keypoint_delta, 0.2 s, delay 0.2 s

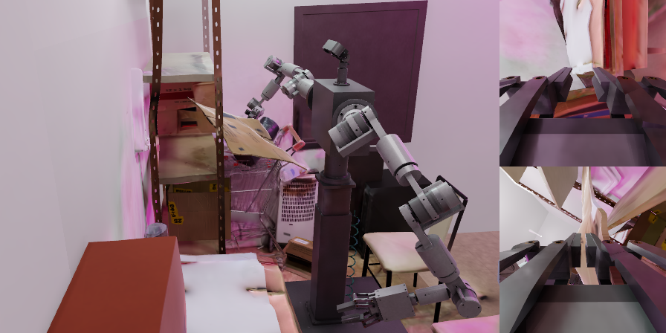R -2 574 2337, -21 -12 -97, -49 87 0, 6. L 291 896 1121, -91 38 15, 37 93 -6, 31. Camera 1060, 0 34 94, 100 0 0

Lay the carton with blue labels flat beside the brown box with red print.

R490491499497509499504498499 L500500500502504500498496500
